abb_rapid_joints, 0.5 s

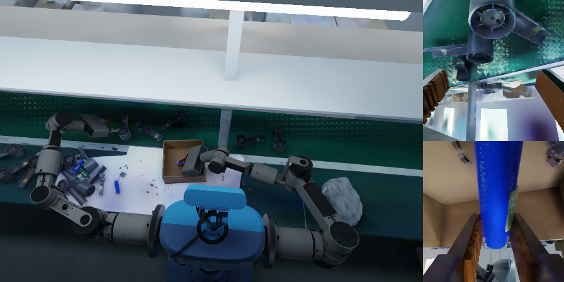R joints -13 113 -49 -94 -42 -11, 386 184 81, 13 69 -71, -98 18 -1, 18. L joints -4 20 -59 -127 66 -121, 539 562 143, 55 -47 -69, 66 75 2, 68. Camera -178 -2 1203, 54 4 -84, 9 -100 1
T_ROB_R: MoveAbsJ [-12.6,112.8,-49.0,-94.3,-41.8,-11.3], vmax, fine, tool0;
T_ROB_R: g_MoveTo 18.2;
T_ROB_L: MoveAbsJ [-4.2,20.5,-59.2,-126.9,65.9,-121.1], vmax, fine, tool0;
T_ROB_L: g_MoveTo 67.5;

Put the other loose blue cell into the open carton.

T_ROB_R: MoveAbsJ [-14.8,113.4,-47.6,-95.5,-41.1,-12.8], vmax, fine, tool0;
T_ROB_R: g_MoveTo 12.5;
T_ROB_L: g_MoveTo 68.0;
